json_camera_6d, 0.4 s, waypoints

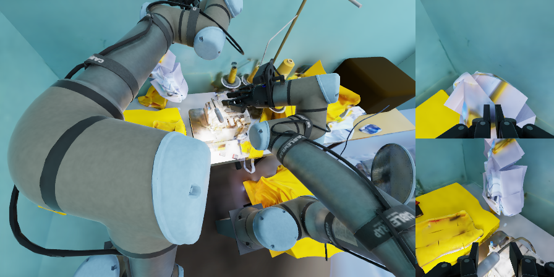R 76 -151 574, -78 -9 62, 47 -75 48, 42. L -170 -376 591, -77 -5 64, 52 -62 58, 9. Camera 740, 10 -49 -86
{"right": {"position": [0.076, -0.151, 0.574], "rotation": [-0.414, -0.660, -0.627, 0.465, -0.746, 0.477], "gripper": 0.042}, "left": {"position": [-0.170, -0.376, 0.591], "rotation": [-0.369, -0.783, -0.501, 0.524, -0.620, 0.584], "gripper": 0.009}}

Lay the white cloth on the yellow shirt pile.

{"right": {"position": [0.075, -0.151, 0.574], "rotation": [-0.414, -0.660, -0.627, 0.465, -0.746, 0.477], "gripper": 0.042}, "left": {"position": [-0.291, -0.289, 0.523], "rotation": [-0.368, -0.782, -0.502, 0.525, -0.621, 0.583], "gripper": 0.000}}
